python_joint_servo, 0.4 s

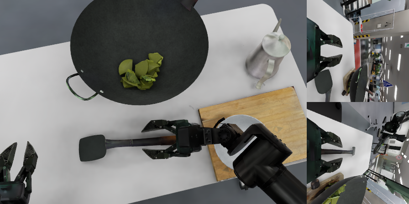R joints -10 -42 27 -106 -7 11 49, 425 -59 103, 24 82 -52, 97 -16 21, 47. L joints -22 78 -70 -120 61 -21 38, 470 269 148, 93 -15 -33, -15 -99 2, 31. Camera 221 -42 998, 33 -7 -94, -21 -98 0
right.servo_j([-0.178, -0.738, 0.476, -1.858, -0.128, 0.198, 0.856])
right.gripper.move(0.047)
left.servo_j([-0.391, 1.364, -1.220, -2.099, 1.068, -0.365, 0.666])
left.gripper.move(0.031)

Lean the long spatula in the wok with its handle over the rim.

right.servo_j([-0.178, -0.736, 0.477, -1.857, -0.127, 0.197, 0.856])
right.gripper.move(0.049)
left.servo_j([-0.382, 1.376, -1.222, -2.079, 1.053, -0.395, 0.664])
left.gripper.move(0.032)
